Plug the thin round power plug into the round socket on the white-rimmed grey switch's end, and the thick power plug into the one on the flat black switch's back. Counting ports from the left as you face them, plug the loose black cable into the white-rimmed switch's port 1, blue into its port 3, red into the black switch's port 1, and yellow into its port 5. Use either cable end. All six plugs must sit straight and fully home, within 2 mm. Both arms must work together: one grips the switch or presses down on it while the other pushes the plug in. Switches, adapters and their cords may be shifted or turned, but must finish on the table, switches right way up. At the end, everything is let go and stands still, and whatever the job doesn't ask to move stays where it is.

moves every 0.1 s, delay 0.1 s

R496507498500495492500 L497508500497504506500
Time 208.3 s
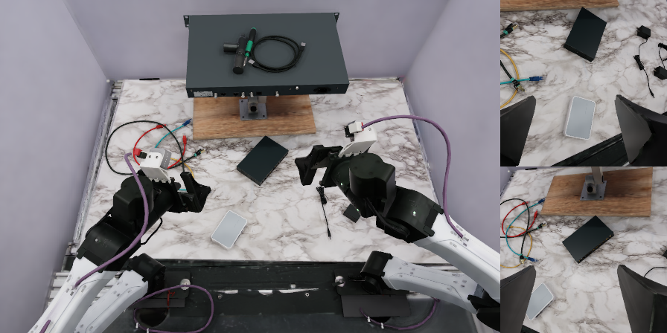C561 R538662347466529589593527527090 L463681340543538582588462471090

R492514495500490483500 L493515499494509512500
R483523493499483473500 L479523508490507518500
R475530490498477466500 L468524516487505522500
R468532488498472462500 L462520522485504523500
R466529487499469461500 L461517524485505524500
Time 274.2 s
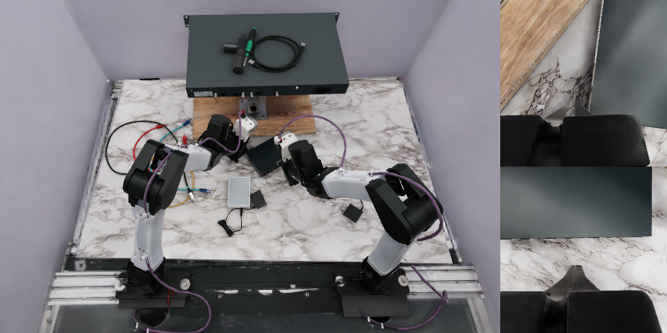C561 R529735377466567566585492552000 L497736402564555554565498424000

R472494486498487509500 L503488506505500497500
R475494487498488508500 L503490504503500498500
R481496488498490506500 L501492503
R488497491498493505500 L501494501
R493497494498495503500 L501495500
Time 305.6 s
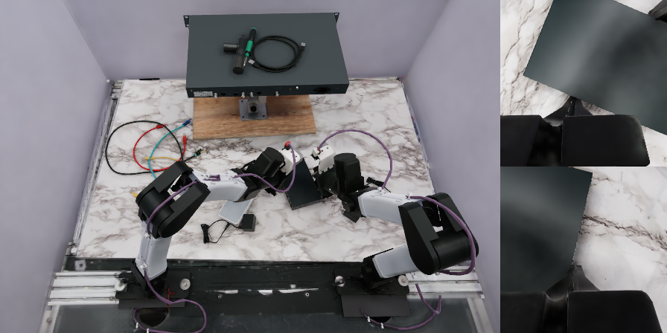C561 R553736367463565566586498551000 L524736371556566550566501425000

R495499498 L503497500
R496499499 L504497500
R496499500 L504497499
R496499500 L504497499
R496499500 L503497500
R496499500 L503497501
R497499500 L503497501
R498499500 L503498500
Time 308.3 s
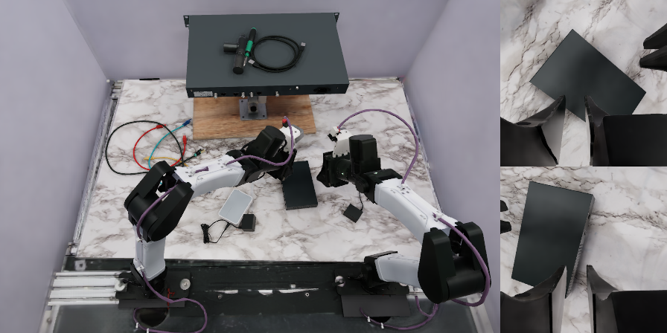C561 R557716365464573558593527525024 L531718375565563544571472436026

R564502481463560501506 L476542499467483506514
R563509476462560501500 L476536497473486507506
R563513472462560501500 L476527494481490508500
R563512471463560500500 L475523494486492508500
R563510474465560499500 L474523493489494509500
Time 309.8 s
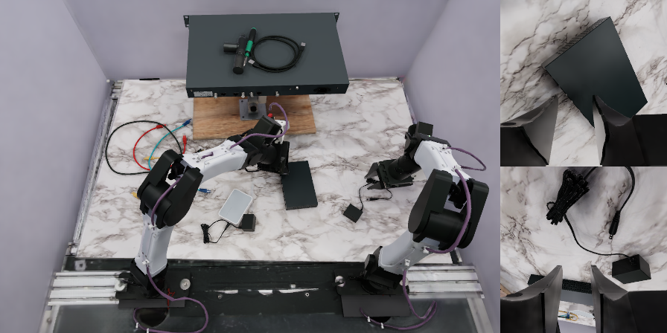C561 R595728361490599513512514402031 L524728375555577532581459459040

R524517470485504490500
R523512472487503489500 L502498500
R522510471487503490500 L502498500
R522510470486503490500 L502498500
R521509470486503490500 L502498500
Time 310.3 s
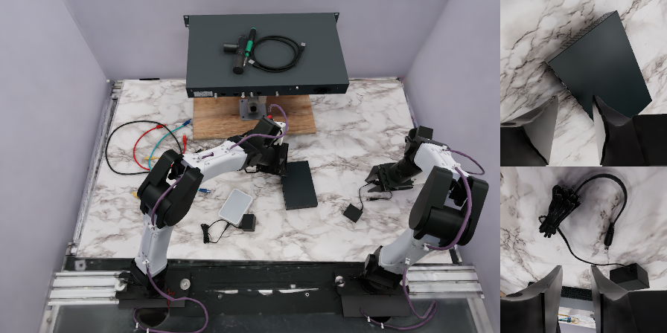C561 R596730360490599512511513401031 L524729375554578532582459460040

R520508472487503490500 L502498500
R515507475488501491500 L502498500
R511505480490500493500 L502498500
R509503486493499494500 L502498501
R508502492495499495500 L502498501
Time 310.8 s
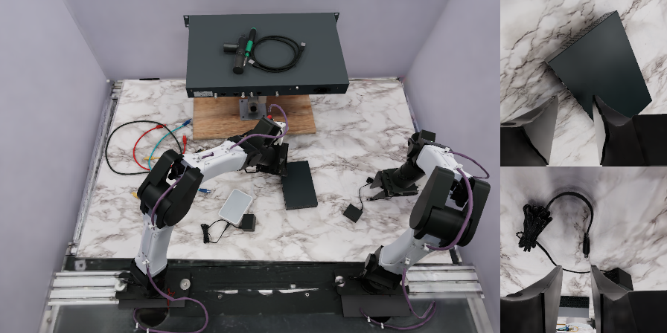C561 R600732354496600503509504400031 L524729375554578532582459460040

R506501496498499496500 L502498501
R504501499 L502498501
R502500502 L501498501
R500500503 L501498501
R500500503 L501499501
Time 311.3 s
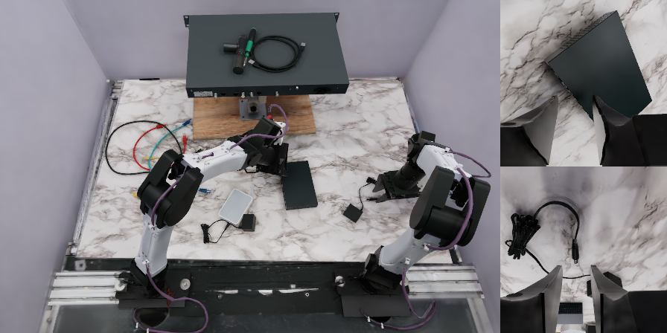C561 R601732353499600500510500400031 L524729375554578532582459460040

R499500503 L501498501
R499500503 L501499501
R499500503 L501499501
R499500503 L501499501
R499500503
R499500502
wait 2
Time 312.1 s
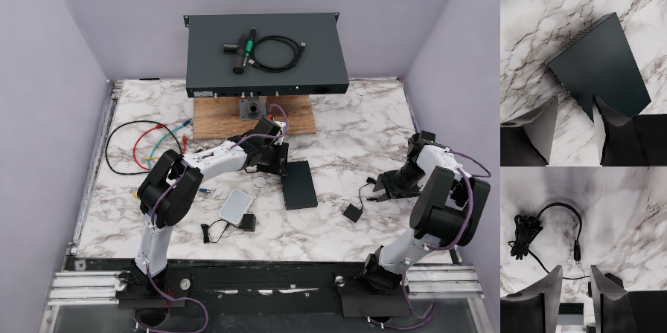C561 R602732353500600501510501400031 L524728375555577532582459460040

hold
R500507502500498500500
R501514503501496500500
R501518503501496500500
R501519502500496500500
R500515502
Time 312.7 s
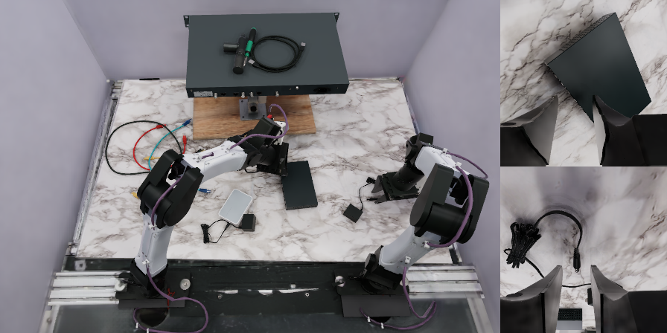C561 R602737353499600501512501401031 L524728375555577532582459459040

R499513502500498500500
R499509500
R500505501
R500502501
hold
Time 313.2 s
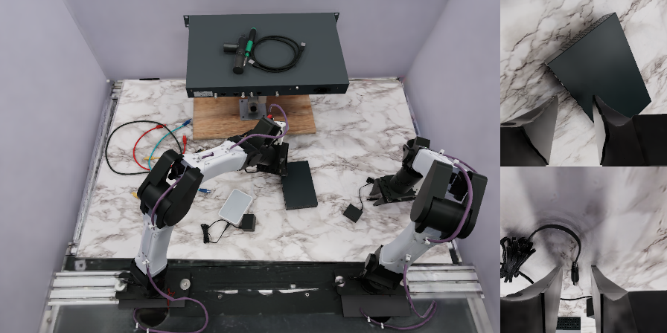C561 R602740353499600501512501401031 L524728375555577532582459459040

hold
hold
R500501500500499500469
R501501500500499500469
R501500500500499500480
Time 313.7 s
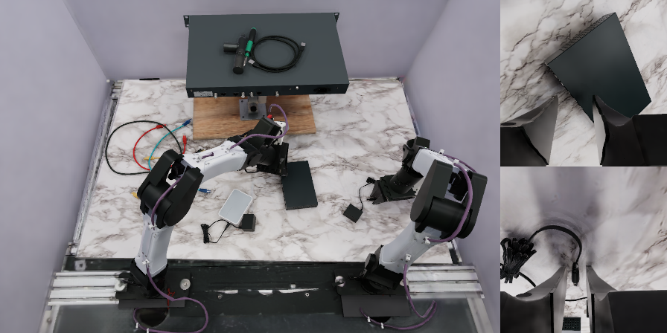C561 R602740353499600501513501401007 L524728375555577532582459459040

R500500500500500500494
R500500500500500500494
R500500500500500500494
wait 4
R498488497498502501494
R497476494497503501494
R491468499499506501494
R488460508502509499494
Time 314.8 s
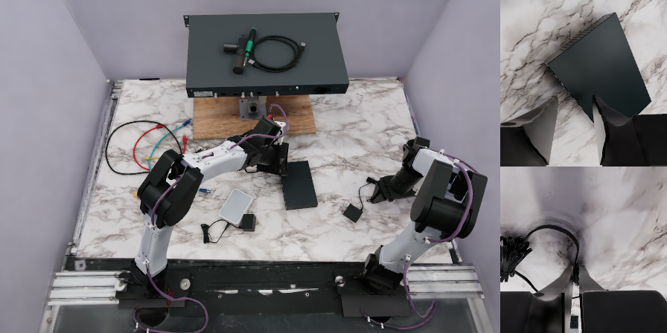C561 R601738352498600497512498401007 L524728375555577532582459459040

R476464514504510498494
R464470516503510498494
R457478515502510498494
R456482515502512498494
R458483517503513497494 L503503500500503499500
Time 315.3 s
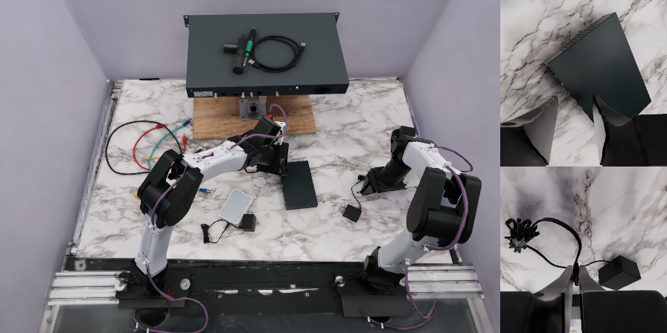C561 R586731357499600499507500400007 L524728375555577532582459459040

R460482520504514497494 L506506500501506499500
R460484521505513496494 L508510501501507499500
R460487521505513496494 L510512500500508499500
R463494523505512497494 L511510501500507499500
R467499526506512497494 L511505502501506498500
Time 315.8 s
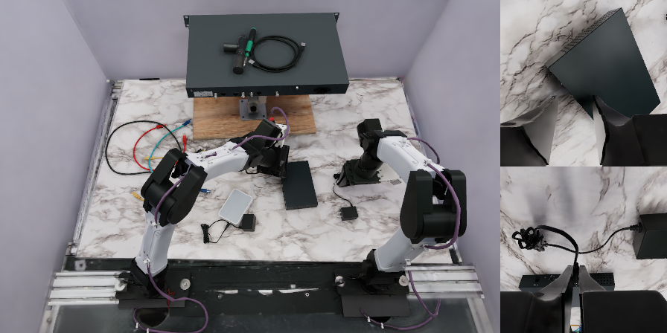C561 R570728362501600503501503400007 L525734375554579529581461456040

R481512523504514497494 L511500502501504497500
R492522519502515496494 L508500502501503498500
R498519524502516495494 L506502500
R498515529503516495494 L504504499499502500500
R494507533504513495494 L502506498
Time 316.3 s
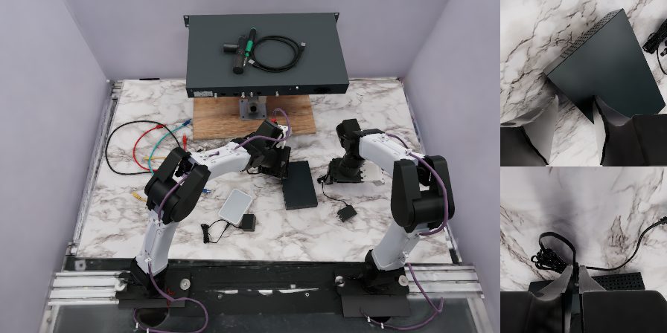C561 R565737367504600500488501401007 L526734376556578529579461454040

R491498539506511496494 L501508497498502501500
R489495536506508497494 L500510496497502502500
R487495528505506498494 L499512496497502502500
R491495517504504498494 L499512495497502502500
R495494510503503498494 L498512495497501502500
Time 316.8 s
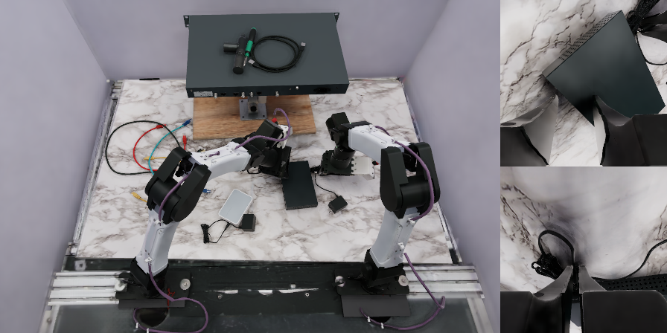C561 R560738376505600503481504402007 L526734376556577529579461453040

R499494508503503498494 L498512495497501502500
R500494508503503498494 L498512495497501503500
R500494508503502498494 L498512495497501503500
R500494507503502498494 L498512495497501503500
R500494507503502498494 L497512495497501503500
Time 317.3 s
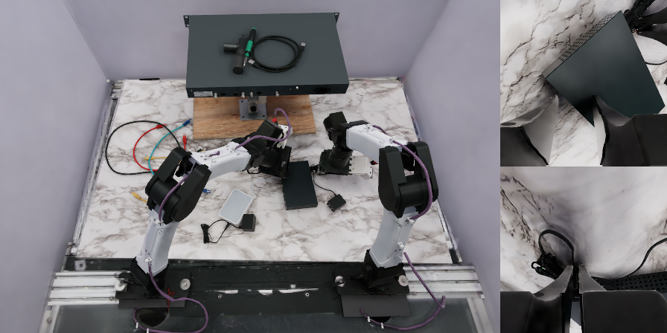C561 R560738377506600504480505402007 L526734376556577529579460453040

R500496504 L497511495497501503500
R500497502 L496511494497500503500
R500498500 L495511494497500503500
L494511494497500503500
L494511494497500503500
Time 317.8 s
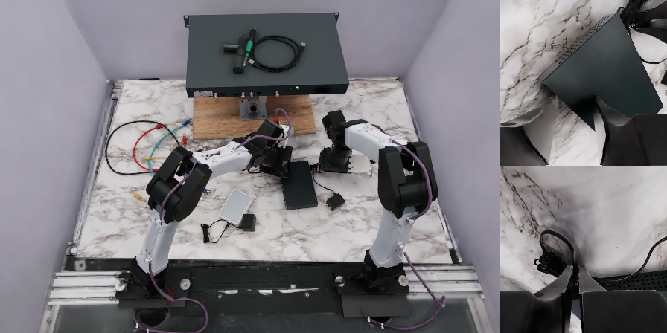C561 R560737378508600505478507403007 L527734376557577528578460452040

L494510494497500503500
L494511494497500503500
R500499495 L494511494497500503500
R500499491 L494511494497500503500
R499501489500499500494 L494510494497500503500
R498503487499499499494 L494510494497500503500
R497503495 L494510494497500503500
R498503503 L494510494497500503500
R498503510 L494510494497500503500
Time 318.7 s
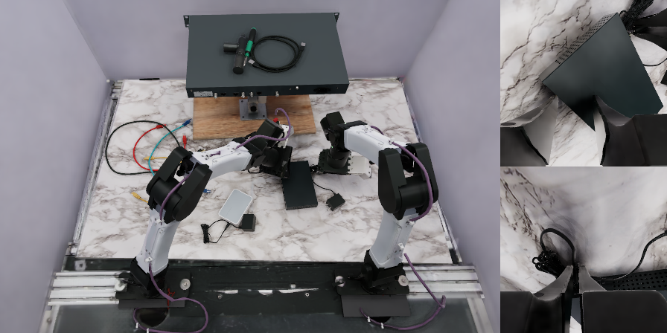C561 R559737377509599506479507402007 L527734376557577528578460452040

R498502516 L494510494497500503500
R499505517 L494510494497500503500
R500507513497500500494 L494510494497500503500
R502507505497500500494 L494510494497500503500
R503507500497500500494 L494510494497500503500
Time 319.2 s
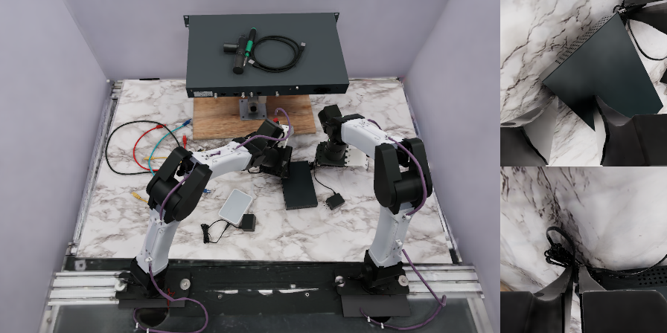C561 R557736384508599509479510403007 L527734376557577528578460452040

R505506491497500500494 L494510494497500503500
R507505485497499501494 L494510494497500503500
R509505479497499500494 L495510494497500503500
R511504474496500500494 L494511494497500503500
R508504477496499500494 L494510494497500503500
R507505483496499500494 L494510494497500503500
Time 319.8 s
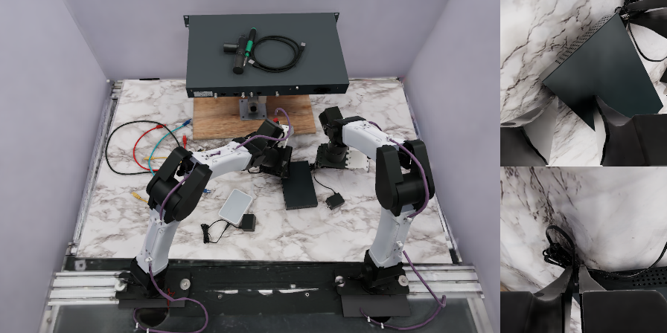C561 R558736381508599508479510403007 L527734376557577528578460452040

R505505488497499500494 L494510494497500503500
R505505489497499501494 L494510494497500503500
R505505489497499501494 L494511494497500503500
R505505490497499501494 L494510494497500503500
R504504491497499500494 L494510494497500503500
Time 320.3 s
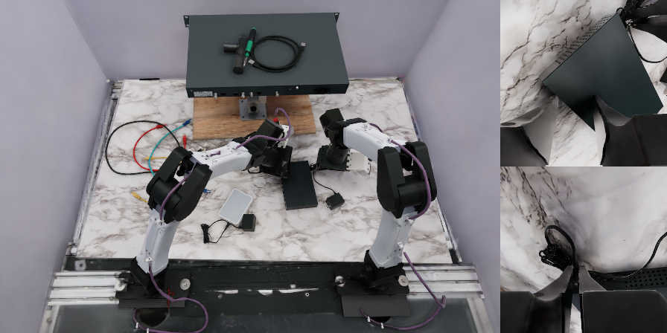C561 R559737379508599508479509403007 L527734376557577528578460452040

R503503494 L494511494497500503500
R502503496 L494510494497500503500
R501503496 L494510494497500503500
R500502497 L494510494497500503500
R500502498 L494510494497500503500
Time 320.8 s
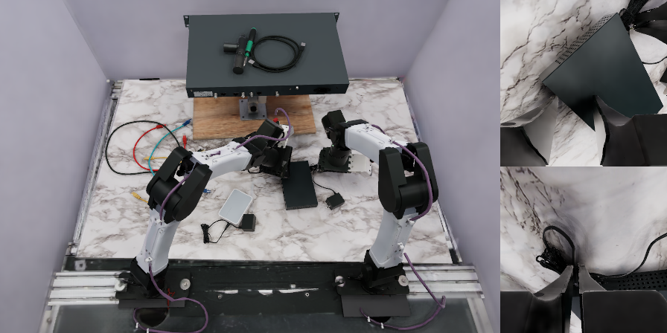C561 R560737378508599507480508402007 L527734376557577528578460452040

R500502498 L494510494497500503500
R500501498 L494510494497500503500
R500501498 L494510494497500503500
L494511494497500503500
L494511494497500503500
L494510494497500503500
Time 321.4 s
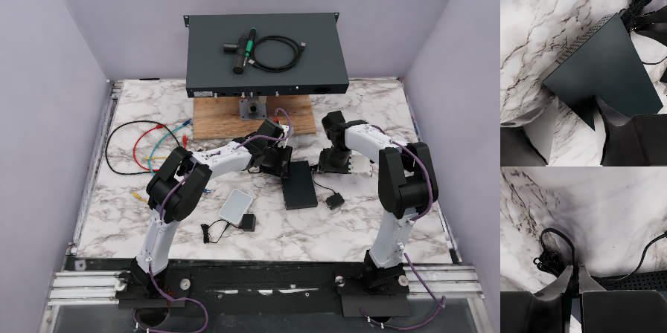C561 R560737377508600505480507402007 L527734376557577528578460452040

R499499503 L494510494497500503500
R499499504 L494511494497500503500
R499499504501490500494 L494511494497500503500
R499499505501479499494 L494510494497500503500
R499499507501471499494 L494510494497500503500
R500499510502468499494 L494510494497500503500
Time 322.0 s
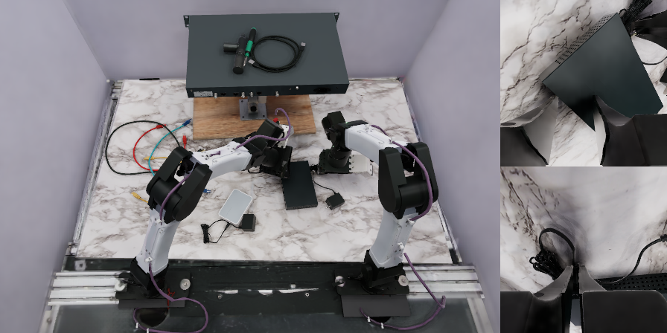C561 R560738376508600505496505400007 L527734376557577528578460452040

R500497514503467499494 L494510494497500503500
R500496516503467499494 L494510494497500503500
R498495517504467499494 L494510494497500503500
R498495518504467499494 L494511494497500503500
R497496517504469498494 L494511494497500503500
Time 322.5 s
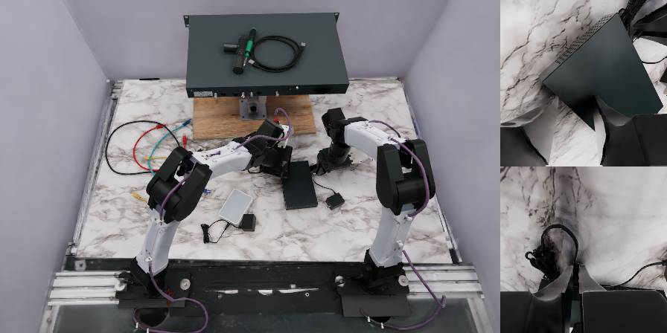C561 R560738377508599507529504404007 L527734376557577528578460452040

R496495519504471498494 L494511494497500503500
R496496518504476499494 L494510494497500503500
R496496517504481499494 L494510494497500503500
R497496514504487500494 L494510494497500503500
R497496513504492500494 L494510494497500503500
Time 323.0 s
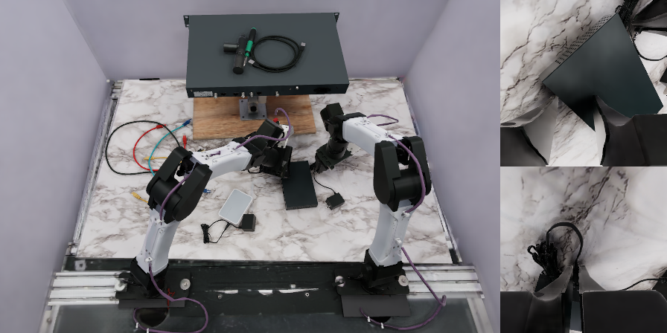C561 R560737380507599509553504415007 L527734376557577528578460452040

R497496512504495501494 L494511494497500503500
R496496512504497501494 L494510494497500503500
R496497512504498501494 L494511494497500503500
R496497512504498501494 L494511494497500503500
R497497511503498501494 L494510494497500503500
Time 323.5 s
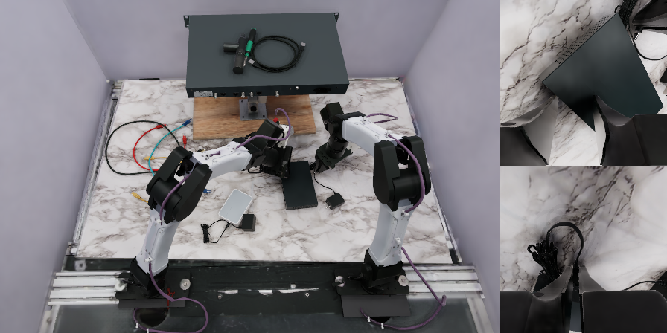C561 R560737381507599510555504417007 L527734376557577528578460452040

R498498508 L494511494497500503500
R498499505 L494510494497500503500
R498500502 L494510494497500503500
L494511494497500503500
L494511494497500503500
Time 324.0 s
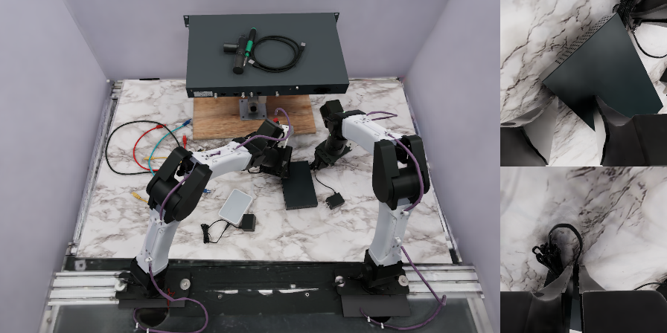C561 R560737383507599512556506418007 L527734376557577528578460452040

L494510494497500503500
L494510494497500503500
L494511494497500503500
R496501498 L494510494497500503500
R492502497500499500494 L494510494497500503500
R489502497 L494510494497500503500
R486502496 L494511494497500503500
R486502497500502500494 L497509494497500502500
R488502498501505501494 L499507494498501501500
R492502499501510501494 L499507494
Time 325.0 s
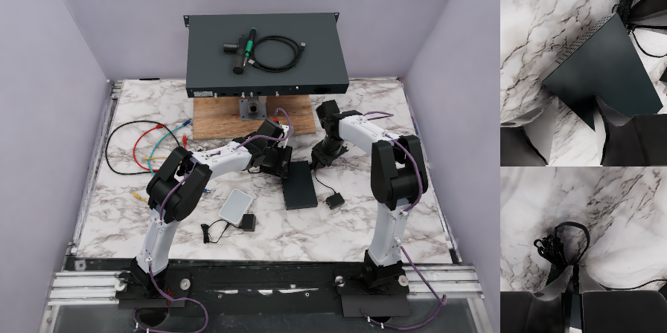C561 R556737382506599512557507418007 L527734376558577528578459452040

R494502499501513502494 L498507495
R494502499501516502494 L497507494498500502500
R494502498501518503494 L497507494498500502500
R495502496501516503494 L497507495498500502500
R495502494501513503494 L497507495498500502500
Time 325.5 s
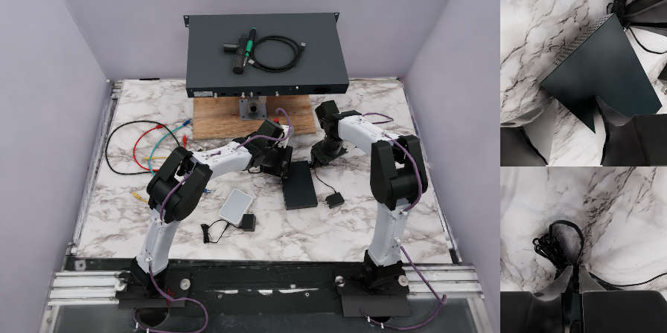C561 R556737383507599512544508411007 L528734376558576528577459452040

R496502494501506502494 L497507495498500502500
R496502494500499501494 L497507495498500502500
R495501495500492500494 L497507495498500502500
R496501495499487500494 L497507495498500502500
R495501496499487499494 L497507495498500502500
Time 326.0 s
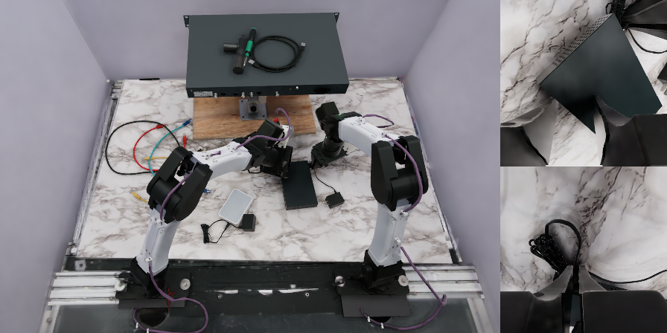C561 R557737383507599512544508410007 L528734376558576528577459452040

R494501497499487499494 L497507495498500502500
R494501498500494500494 L497507495498500502500
R494502499500500501494 L497507495498500502500
R494502499500506502494 L497507495498500502500
R494502499501511502494 L497507495498500502500
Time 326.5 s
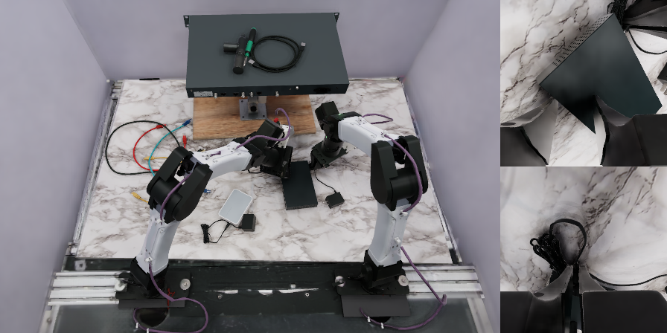C561 R556737383507599513550508414007 L528734376558576528577459452040

R495502498501513503494 L497507495498500502500
R495502497501513503494 L497507495498500502500
R495502496500509502494 L497507495498500502500
R495502496500507502494 L497507495498500502500
R495501496500505502494 L497507495498500502500
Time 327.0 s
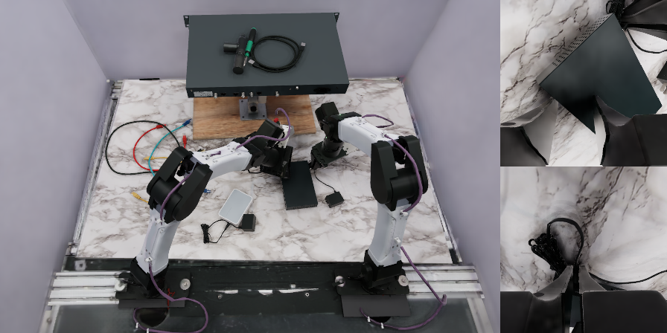C561 R556737383508599512541508409007 L528734376558576528577459452040

R495502496501504502494 L497507495498500502500
R495501496501503502494 L497507495498500502500
R495501497 L497507495498500502500
R496501498 L497507495498500502500
R496500498 L497507495498500502500
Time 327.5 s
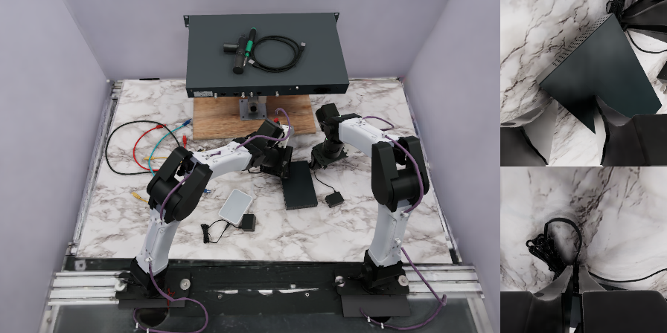C561 R556738382508599512537509408007 L528734376558576528577459452040

R496500498 L497507495498500502500
R496500499 L497507495498500502500
R496500499 L497507495498500502500
R496500499 L497507495498500502500
R497500499 L497507495498500502500
R497500498 L497507495498500502500
R497500499 L497507495498500502500
R497501498 L497507495498500502500
R497500498 L497507495498500502500
R497500498 L496507495498500502500
R498500498 L497507495498500502500
R498500498 L496507495498500502500
R496498498499495501494 L497507495498500502500
